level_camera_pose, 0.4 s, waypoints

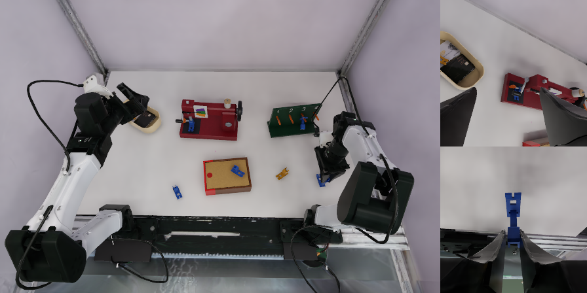R 353 790 311, 1 100 -1, 99 -1 12, 14. L -285 616 497, 11 30 95, 86 -51 6, 82. Camera 874, -1 88 48, 100 1 0
R588697328501600499599499512014 L429654374511530595586449506082

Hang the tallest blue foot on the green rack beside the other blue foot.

R590695336497595530599499512000
